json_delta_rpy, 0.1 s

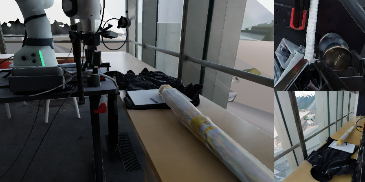R 247 -208 176, 0 1 -100, 29 -96 -1, 49. Camera 243 -1041 357, 23 92 -32, 97 -24 1

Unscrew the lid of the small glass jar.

{"arm": {"rotation": {"roll": 0.3, "pitch": -0.2, "yaw": 5.1}, "grip": 0.11}}
